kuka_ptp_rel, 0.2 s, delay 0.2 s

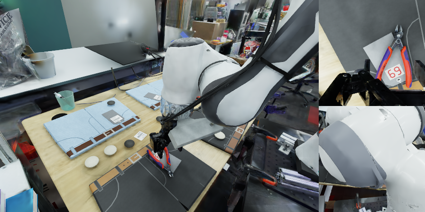R joints 51 23 -16 -131 11 152 55, 438 292 75, -1 -2 -100, 52 85 -2, 68. Camera 308 608 481, 42 -71 -56, -83 -55 7

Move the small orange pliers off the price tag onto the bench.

PTP_REL {A1 -0.26, A2 1.17, A3 0.48, A4 0.25, A5 0.45, A6 0.97, A7 -0.36}
GRIP(67.2)
